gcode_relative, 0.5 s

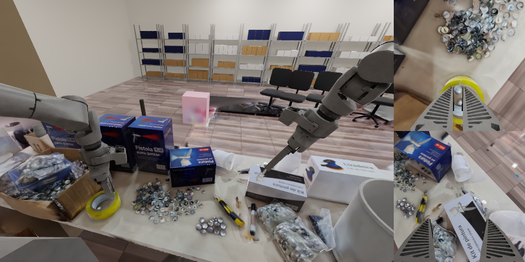R 246 -292 223, 26 22 -94, 64 -77 0, 119. L 218 380 69, 0 0 -100, -93 -38 0, 19. Base. Camera -229 25 635, 86 -1 -51, 0 -100 1

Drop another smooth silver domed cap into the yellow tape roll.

T2 G91 G1 X1.7 Y16.6 Z-1.1 A-0.1 B-0.4 C0.0 S14.9
